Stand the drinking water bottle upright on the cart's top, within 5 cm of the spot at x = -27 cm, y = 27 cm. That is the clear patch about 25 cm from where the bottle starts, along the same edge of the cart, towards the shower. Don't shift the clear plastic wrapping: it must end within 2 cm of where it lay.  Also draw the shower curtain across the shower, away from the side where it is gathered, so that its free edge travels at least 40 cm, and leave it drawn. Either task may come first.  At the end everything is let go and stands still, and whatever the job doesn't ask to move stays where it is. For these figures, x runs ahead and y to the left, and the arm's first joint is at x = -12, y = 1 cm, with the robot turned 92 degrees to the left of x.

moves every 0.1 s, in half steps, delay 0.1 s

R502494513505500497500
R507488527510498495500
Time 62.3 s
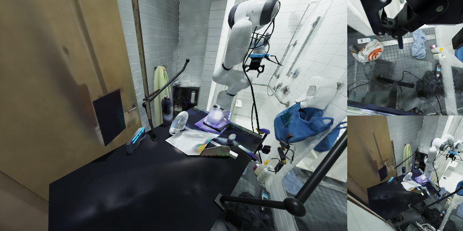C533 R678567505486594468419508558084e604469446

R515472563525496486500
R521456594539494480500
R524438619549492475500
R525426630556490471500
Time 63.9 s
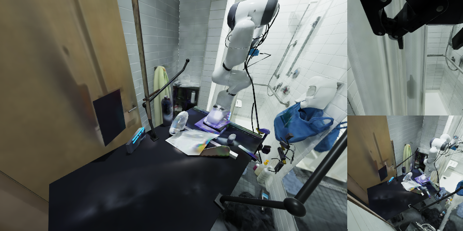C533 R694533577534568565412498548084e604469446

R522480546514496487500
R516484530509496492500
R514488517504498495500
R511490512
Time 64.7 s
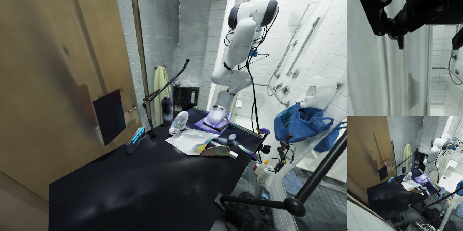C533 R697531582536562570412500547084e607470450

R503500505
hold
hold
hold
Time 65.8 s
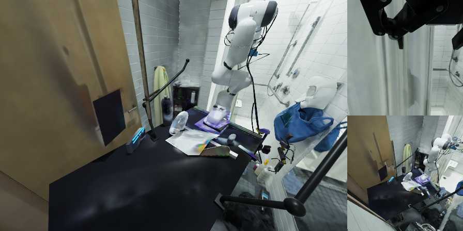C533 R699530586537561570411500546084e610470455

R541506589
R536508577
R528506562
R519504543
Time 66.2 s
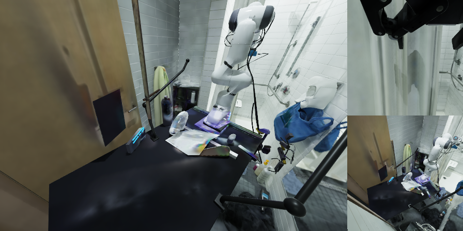C533 R704531597537560570411502546084e614472464

R511502528
R504500516498500506462
R500500506498500506462
R497502503498500506465
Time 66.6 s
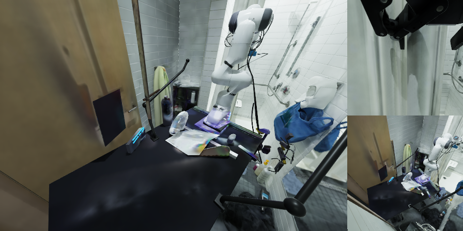C533 R706530601538560571411502546071e616474467

R498504501496500505475
R499506502496500505485
R500506500496502505493
R502506501498502506494
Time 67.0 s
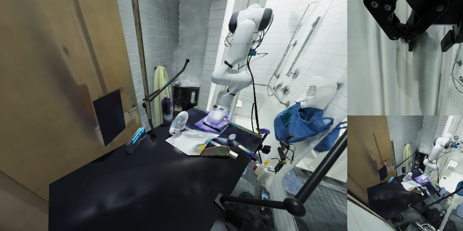C533 R705530601537560571411501546052e616474467

R502506501498502506494
R502506501
R502506501
R502506501
R502506501
R502506501
R502506501
R502506501
R502506501
R502506501
R502506501
R502506499
R502506499
R512506495
R520506489
R545506475
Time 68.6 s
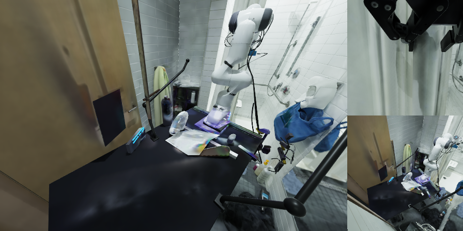C533 R705530601537561570411501546052e616474467

R567506463
R597506445
R624506430
R649506416500506500493
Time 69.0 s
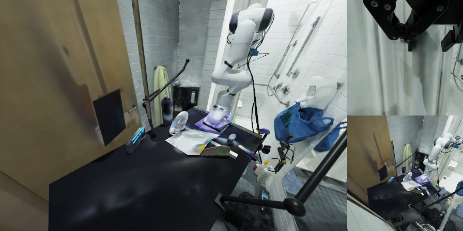C533 R711530597534562571410499543056e618474467

R662506410501508498491
R670504408501508498489
R672504410501508498487
R675504413501506496487
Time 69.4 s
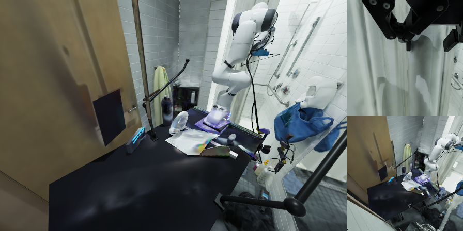C533 R733530582534563570411499545059e624475466

R673504421501504496487
R668504430501502496488
R665504440501502496489
R661506447501502496491
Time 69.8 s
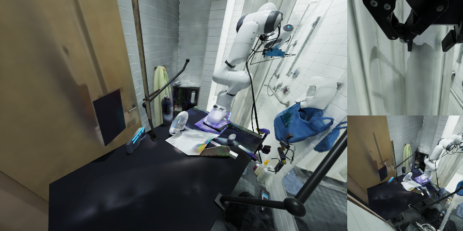C533 R753530569535563569411499546054e631478467

R660506453503500497493
R658506456502500499494
R660508459502498499495
R648508472
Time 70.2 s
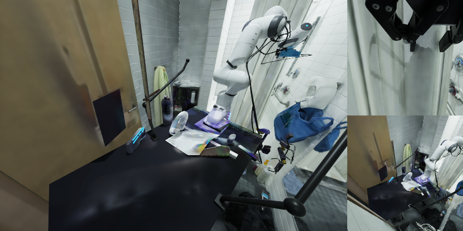C533 R775530556536563569412499547046e642484468

R635508479
R607508491
R580508504
R549508518
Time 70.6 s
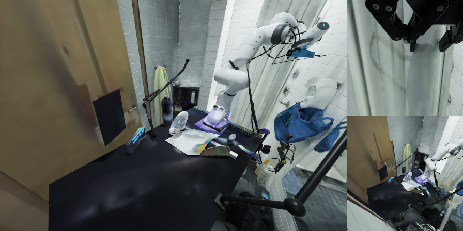C533 R791530548536563569412499547046e653492469

R527510531
R512510537
R505508541
R502508542
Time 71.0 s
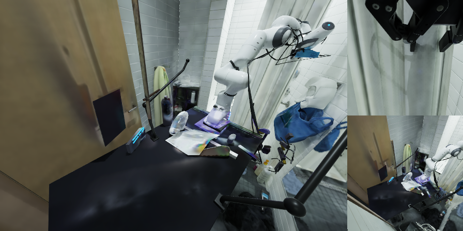C533 R794530547537563569412500547046e656495469

R500508544
R500508544
R500508544
R496508536502498499538
R492508529502498499538
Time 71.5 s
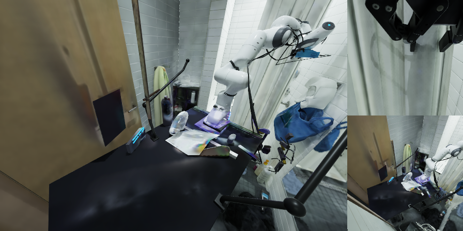C533 R794530547537563569412500547049e657495469

R483508508502498499535
R476506483502498499526
R455502454502498499517
R434500427500500500507
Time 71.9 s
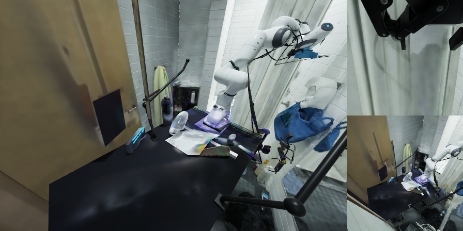C533 R793532548535563570411500545085e655493468

R396492420496500501500
R366488424493500504500
R327486443488500507500
R302490459481500507500
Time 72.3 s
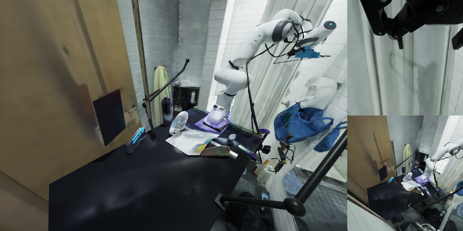C533 R782529539533565569410499544084e645484463

R281494474477500508500
R270496483476502510500
R265498484476502512500
R268498481476504512500
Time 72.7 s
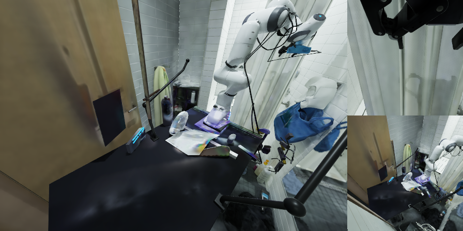C533 R754527539528574561409500542084e626474455

R273498478476504510500
R275498478476504510500
R275498478476502510500
R278500477476502512500
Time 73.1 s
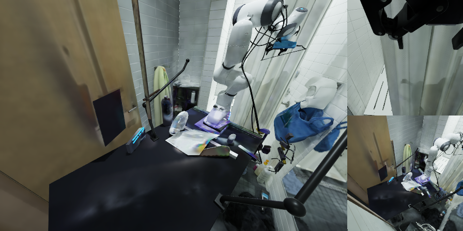C533 R724524541523582552409500541084e606470446

R282498476476502512500
R286498475474504509500
R291498475474502509500
R293500475475502507500
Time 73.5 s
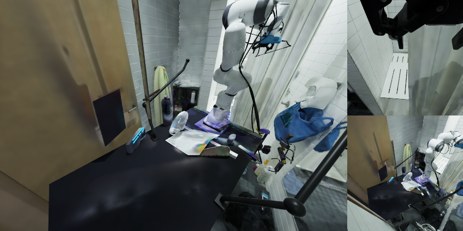C533 R693522542517589543408499538084e590471437

R297500474475498507486
R301500474474494505486
R306500473474488503489
R310500474475484501500
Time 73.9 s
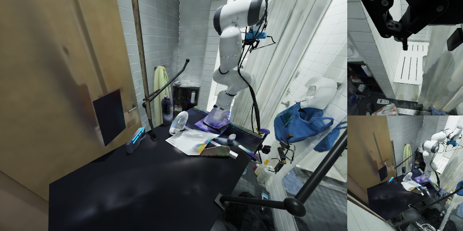C533 R662519543509594532405498532070e579474430

R314500475475478501500
R315500476475476499500
R317496478475472499500
R318492482475472499500
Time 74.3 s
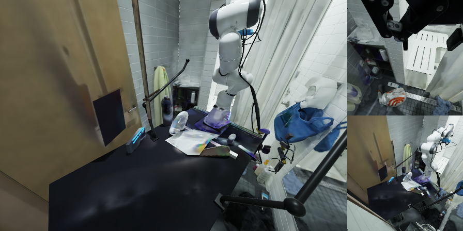C533 R632519541504598522401500517070e574477424

R319488479477468500500
R319488477479466502500
R323490463483462501485
R326490454485460500485
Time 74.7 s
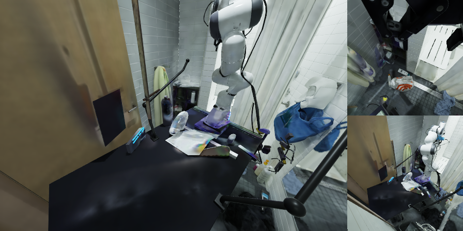C533 R603517539500599511400501496066e573479419

R329492436490456499489
R333494422492452498500
R338496411495448496500
R342498406497444497500
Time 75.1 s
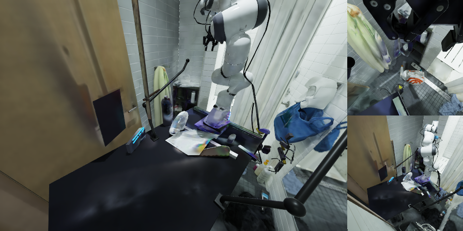C533 R573515528498600505405499467055e575482411

R348506400499444498500
R355514395499444498500
R366526386501446498500
R376536381502448499500
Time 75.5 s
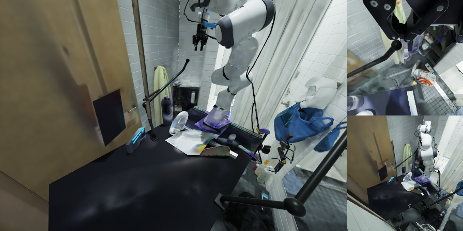C533 R551515515496600503417499444055e578486402

R388550370504452499500
R398562364506454500500
R407570361506456502500
R412576360508456502500
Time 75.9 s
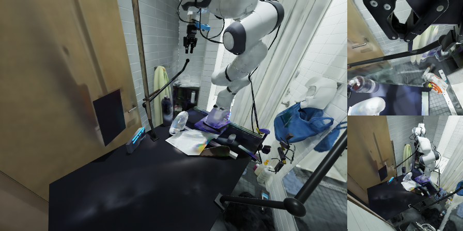C533 R530521494494600502436498424055e584491392

R418584366508462502500
R424590374510466503500
R432602384512474503500
R436610396513482506500
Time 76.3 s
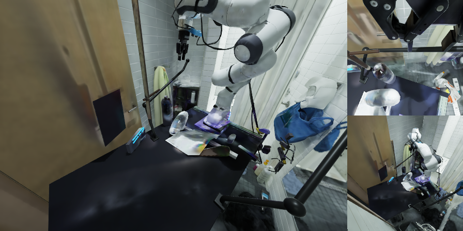C533 R515531470493600499454496411055e592499383

R443620402513490506500
R448626408513498506500
R454626414512502508500
R456624421514504508500
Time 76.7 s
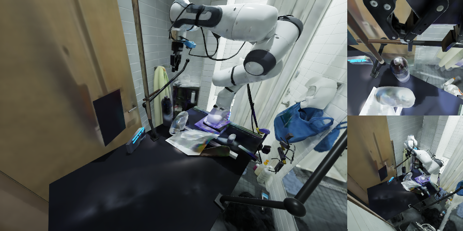C533 R505548451491600499464496407055e599508376

R464608437514506508500
R470594454512508508500
R478570477512510508500
R485552494510512507500
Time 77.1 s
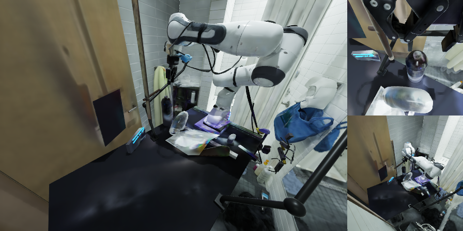C533 R499562437490599501466497406055e604515372

R492532512508512507500
R498520522509512505500
R500514527507512504500
R500512527507512504500
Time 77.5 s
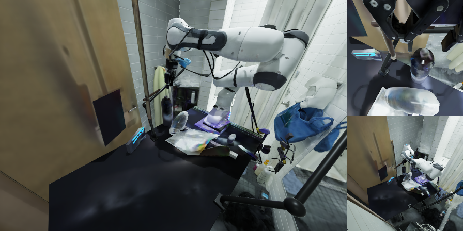C533 R498564435489599502466498406055e605518370

R500512527507512504500
R500512527507510504500
R502510523507508504500
R501508517505506504500
R501504511506504502500
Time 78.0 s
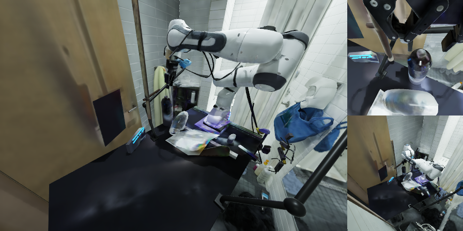C533 R498566438487599504463499407055e605519370

R500502506
hold
hold
hold
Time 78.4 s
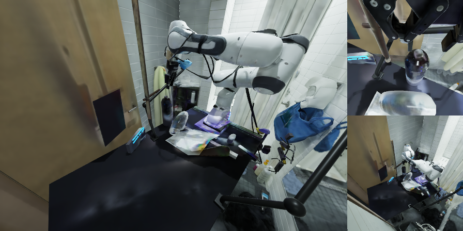C533 R498566439487599507461501408055e605521369

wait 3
R499498498
R499498496
R495508496
R488518497
R477544502
R467564505
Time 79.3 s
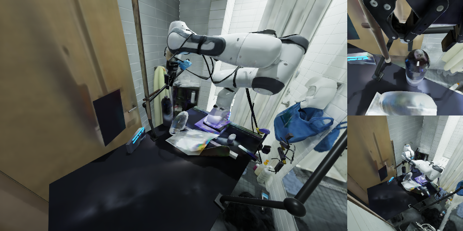C533 R497568438487599506461501408055e604522369

R466580509
R470586510
R481574509
R488562505
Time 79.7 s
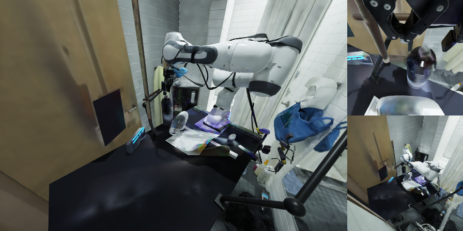C533 R492580440488599507460502408055e600523368

R495542503
R498528499498494501500
R500514500498494501500
R501506498496494501500
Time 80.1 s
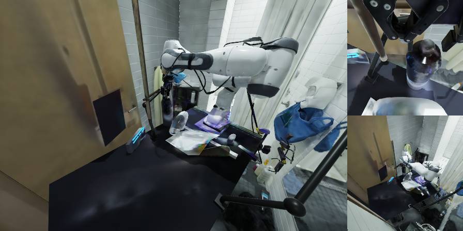C533 R491586440488599507459502409055e599524368

R501504498496494501500
R501502498498494501500
hold
hold
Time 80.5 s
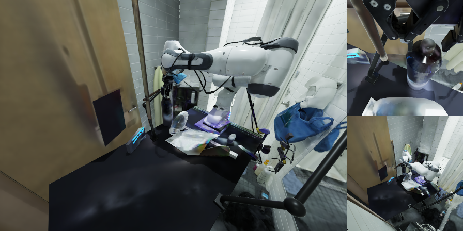C533 R491586440487599507460501408055e599523368

R501502496
R501502496
R501502496
R501500496
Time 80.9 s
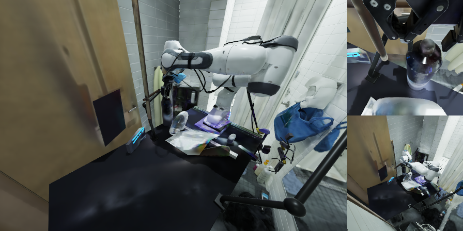C533 R491586440487599506462500408055e599522369

R503500497
hold
hold
hold
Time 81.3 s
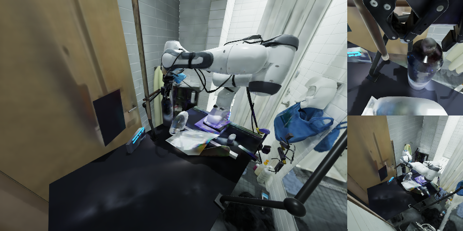C533 R491586440487599505462500407055e599522369

hold
hold
R499498502500502500460
R499498502500502500460
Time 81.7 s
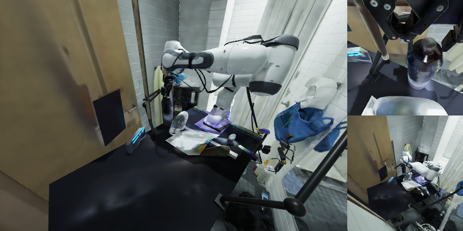C533 R491586440487599505462500407051e599522369

R499498502500502500460
R499498502500502500460
R499498502500502500468
R499498502500502500474
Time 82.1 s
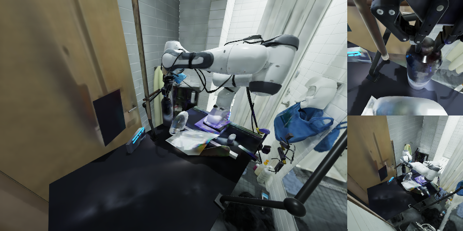C533 R491586440487599505462500407026e599522369

R499498502500502500474
R500498500500502500474
R498498499
hold
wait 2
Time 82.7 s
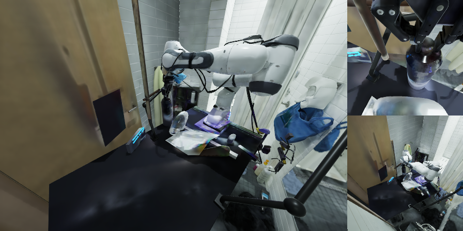C533 R491586440487599505462500408026e599522369

R500492500
R500486500
R506474508
R513462514
R532454532
R549452547
